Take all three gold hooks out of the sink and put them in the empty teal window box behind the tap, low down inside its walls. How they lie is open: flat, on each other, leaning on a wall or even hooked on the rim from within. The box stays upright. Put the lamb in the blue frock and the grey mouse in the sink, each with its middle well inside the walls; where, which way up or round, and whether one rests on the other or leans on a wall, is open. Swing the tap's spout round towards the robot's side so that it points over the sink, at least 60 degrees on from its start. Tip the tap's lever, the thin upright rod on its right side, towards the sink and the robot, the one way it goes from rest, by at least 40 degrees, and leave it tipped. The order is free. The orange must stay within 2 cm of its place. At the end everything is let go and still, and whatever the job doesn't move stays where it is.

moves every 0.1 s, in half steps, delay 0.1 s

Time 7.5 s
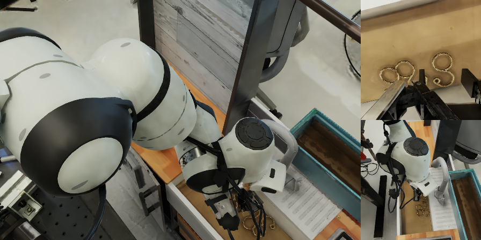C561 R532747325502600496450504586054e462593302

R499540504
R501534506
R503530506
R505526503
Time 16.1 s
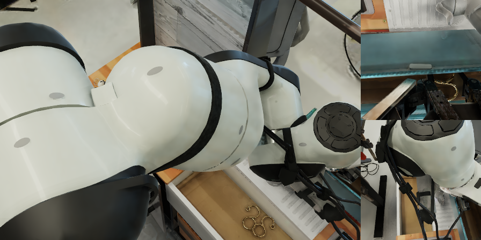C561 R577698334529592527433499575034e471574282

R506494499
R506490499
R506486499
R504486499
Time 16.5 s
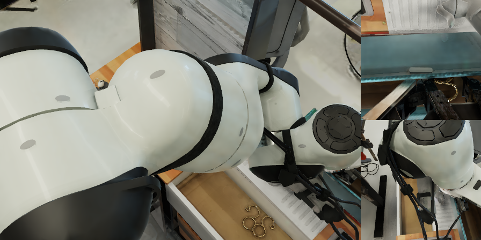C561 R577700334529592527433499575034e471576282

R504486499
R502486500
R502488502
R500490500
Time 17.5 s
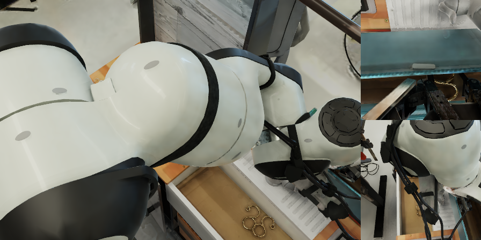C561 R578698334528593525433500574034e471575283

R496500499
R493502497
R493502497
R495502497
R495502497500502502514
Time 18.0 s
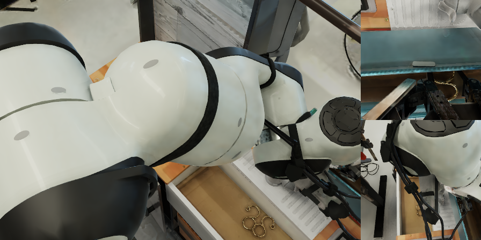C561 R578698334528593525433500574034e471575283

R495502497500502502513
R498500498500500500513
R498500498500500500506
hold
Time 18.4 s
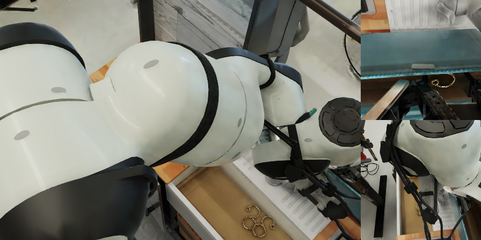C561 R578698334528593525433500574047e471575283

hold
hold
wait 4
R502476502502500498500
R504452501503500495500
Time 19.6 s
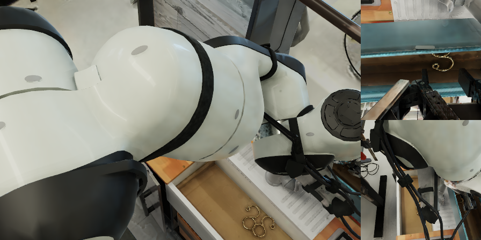C561 R579690333531591526434501575047e469570282

R429454448497498505500
R422472442493498507500
R417484438492498510500
R416492434490496512500
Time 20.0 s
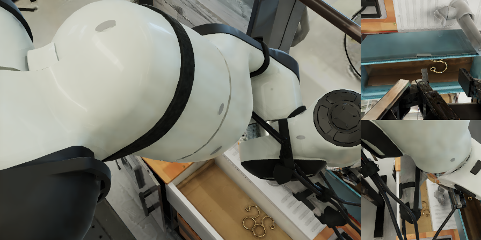C561 R570682326529592525434500575047e464557278

R438496451491496508500
R444510452488496510500
R446526451486494513500
R443540448483494516500
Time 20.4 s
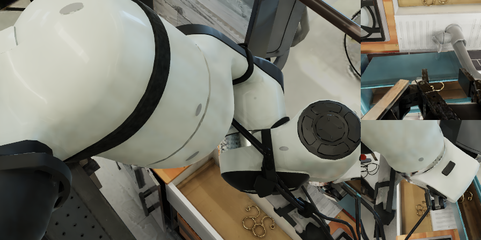C561 R561682318524594522434499576047e461550276

R455560456481494516500
R469574465481494516500
R483584477481494516500
R500570490485496509500
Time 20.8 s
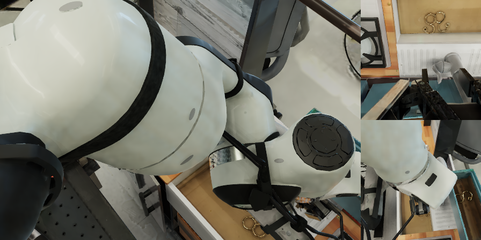C561 R552689310515598515433499574047e460550276

R511580494487496508500
R518588497485496509500
R522600496483496509500
R526582499487498507500
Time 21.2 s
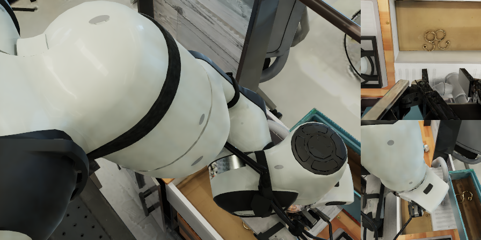C561 R547700306507599508431499572047e463555279

R527588503489498504500
R527594505489496504500
R527598503489496504500
R529608505489496504500
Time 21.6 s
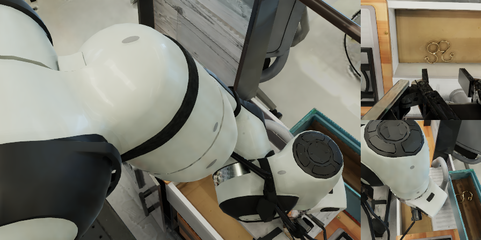C561 R546711304503600503430500572047e466564282

R529614505491498504500
R530604507492498501500
R530598511494498499500
R531590512494498499500
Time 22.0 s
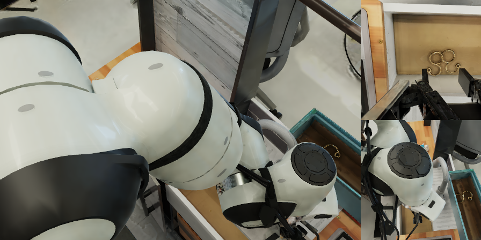C561 R546724303499600499430500571047e470574285

R533580512
R531570512
R529558511
R527550511
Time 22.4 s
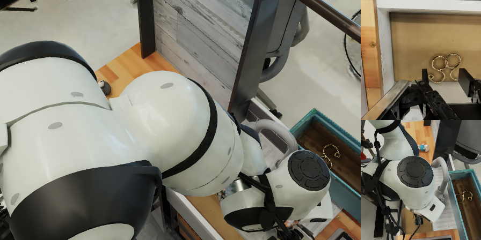C561 R547733304499600498430501571047e471583286

R527544511
R524542510
R522542510
R522542508
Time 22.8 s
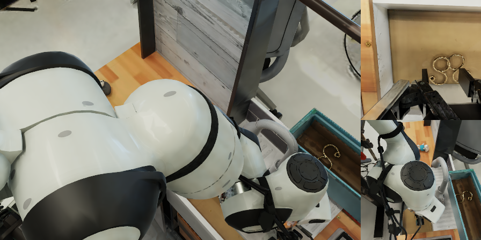C561 R548737304499600498430501571047e472587286

R522542508
R522538508
R520530508
R520526506
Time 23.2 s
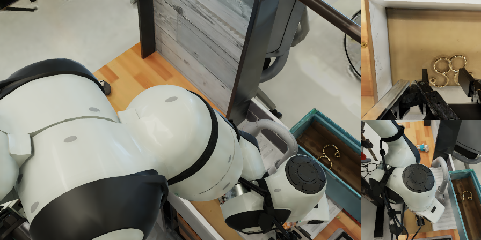C561 R548740304499600498430501571047e472589286

R520522506
R520520506
R518520507
R518518507
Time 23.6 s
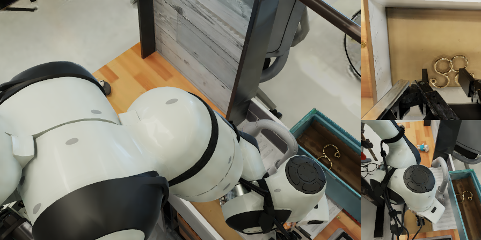C561 R548741304499600497430501571047e472591286

R518510507
R516502507
R511496504
R505494503
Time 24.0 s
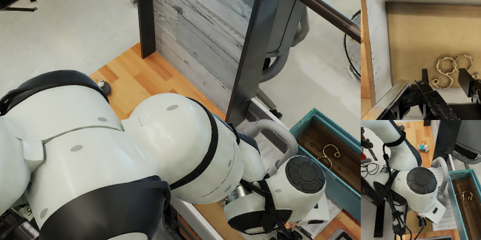C561 R550744305500600497429502571047e473594286

R500494500
R498496498
R496498499
R496498499
R496498499
R496498499
R496498499
R496498501
R496498499
R496498499
R496518499500500500479
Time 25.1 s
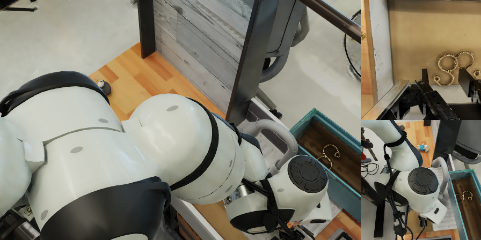C561 R551743305500600497429502571047e473595286

R498536498500500500479
R498536498500500500483
R502546502502500500493
R511548504
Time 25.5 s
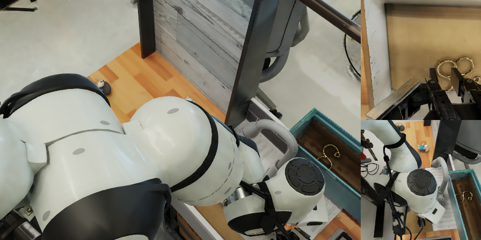C561 R549745304499600496429502571025e473596286

R516542507
R516542509
R514538512
R515536513
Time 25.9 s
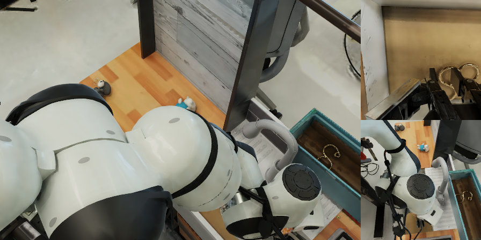C561 R548750303498600496429502571026e473600286

R515528513
R515528513
R514528512
R514530512
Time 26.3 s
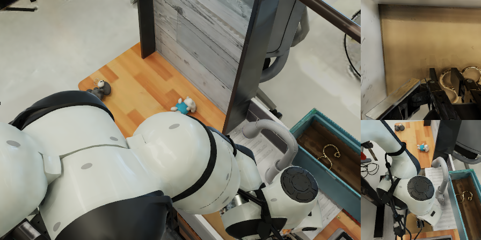C561 R548753303499600496429502571026e473603286

R512530510
R512524512
R512518512
R510518512
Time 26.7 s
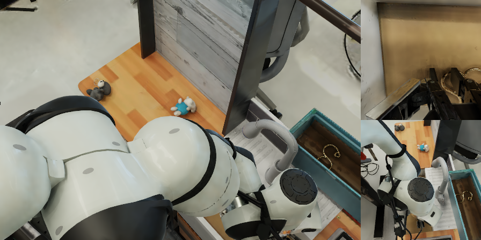C561 R549755303499600496429502571026e473605285

R510518510
R510518510
R508516509
R503516507
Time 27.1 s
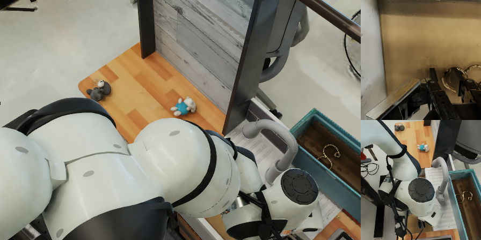C561 R550755304499600497429502571026e473606285

R499514504
R500508500
R498506498
R495506497
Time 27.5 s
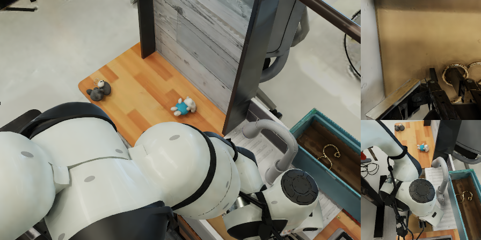C561 R551756305500600498430502571026e473608284

R495506497
R495506497
R495506497
R495506497
R495506497
R495506497
R495506497
R495506497498500500474
R495506497498500500474
R495506495498498500477
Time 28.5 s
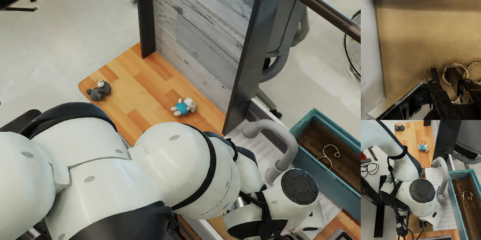C561 R551756305500600498430501571018e473608284

R495506493498498500488
R495506493498498500493
R495506493498500500494
R495506493498500500494
R495506493
R495506493
R495506493
R495506493
R495506493
R495506493
R495506493
R495506493
R495506493
R495506493
R495506493
R495506493
R495506493
R495506493
R495506493
R495506493
R495506493
R502500491
R511494492
R517484491
R521474490
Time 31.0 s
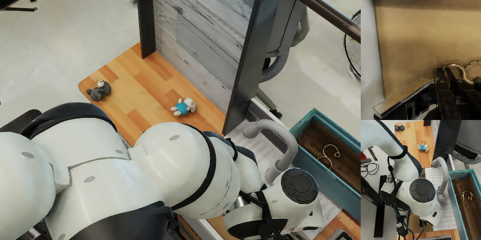C561 R551756305500600498429501571006e473608284

R522448490
R521422492
R518406497
R514392501
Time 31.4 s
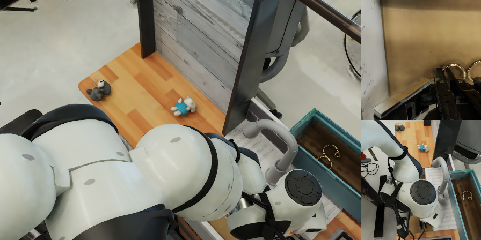C561 R552755304500600497430502571006e473607284

R511402504
R507414505
R503430506
R499442504
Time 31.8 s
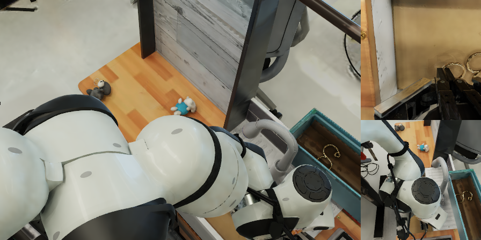C561 R554749304500600497430502571005e474602284

R497450505
R496452503
R496456503
R496462501
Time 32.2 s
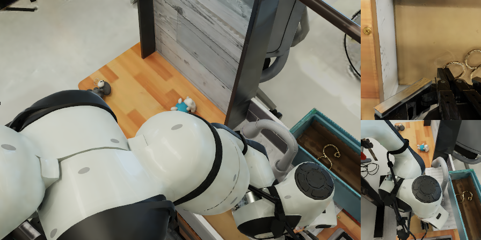C561 R554747304500600497430502571004e474600284

R494472499
R493486497
R495498495
R497506493
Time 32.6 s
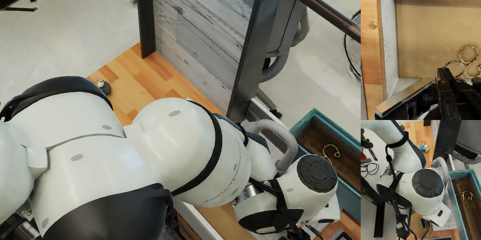C561 R554742305500600497429502571004e473595285

R499510492
R501510496
R502508502
R505506503
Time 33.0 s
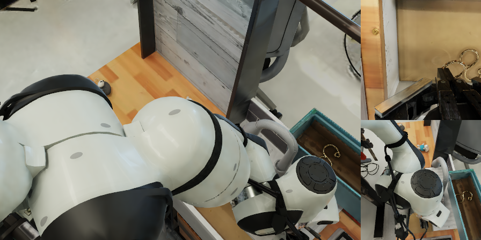C561 R553742304500600496429502571003e473594285

R505506503
R505506503
R505506503
R505506503
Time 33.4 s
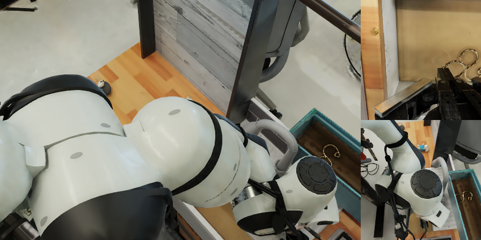C561 R553742304499600497429502571003e473594285

R492486491
R480466481
R465424468504498497497
R453384458505496495497
R463344464510494490497
R465366476511494494497
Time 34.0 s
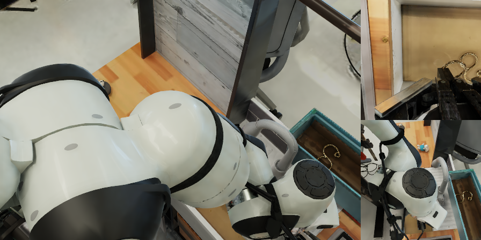C561 R552738301501600497429503570003e473589284

R469354488515492491497
R480348500518490488497
R491336506521488484497
R510330521525486481497
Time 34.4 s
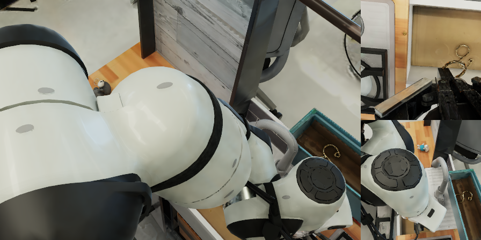C561 R553719298507600502426504568003e471571280

R524330530526486477497
R544350551526490475497
R561372566526492475497
R562408570520494478497
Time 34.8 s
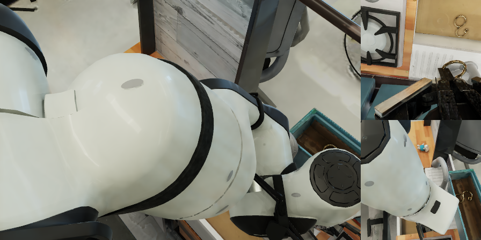C561 R561694304518597516423504563003e467557271

R564434569518496478497
R568450567517498481497
R557466552513500485497
R565478553513500485497
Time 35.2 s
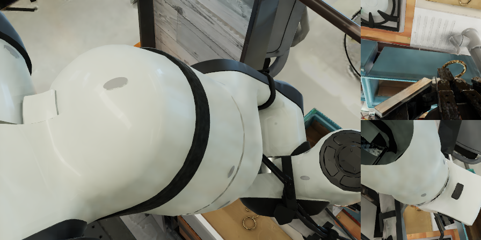C561 R569684313527593525422506562003e466555269

R574488557513500483497
R569492552511500484497
R569514552512500486497
R567530551510500488497
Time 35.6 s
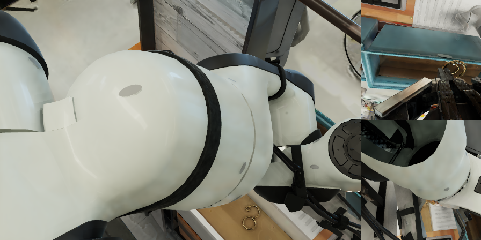C561 R576681319531591529422507562003e468558270

R554530541508500490497
R544536530505500493497
R535538524500500498497
R528526519
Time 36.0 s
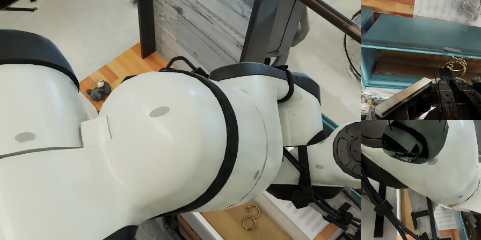C561 R582687324533589531422507563003e472566271

R521526514496500501497
R514526510495500505497
R511524504493502507497
R511516504495502505497
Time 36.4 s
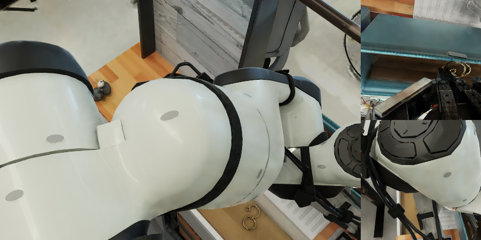C561 R583692326532590530422507562003e473571273

R511514504494502503497
R509514504495502505497
R507518503493502505497
R506518501493502505497
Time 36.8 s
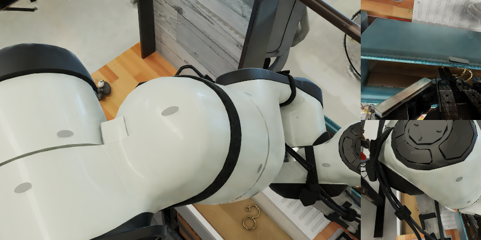C561 R583694326530591529422506562003e473574275

R508518500493502505497
R508514500494502503497
R510508500
R508502500
